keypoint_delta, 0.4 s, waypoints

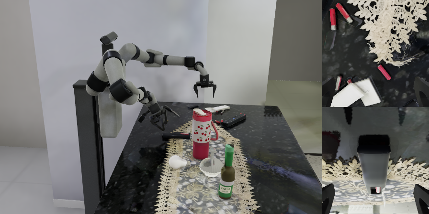R 17 732 1718, 48 87 -8, 16 0 99, 89. L 272 661 2002, 9 99 -13, -99 10 12, 89. Camera 800, 0 34 94, 100 0 0

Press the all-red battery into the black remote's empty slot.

R500500500499500495500500504 L488527497483493526476515536
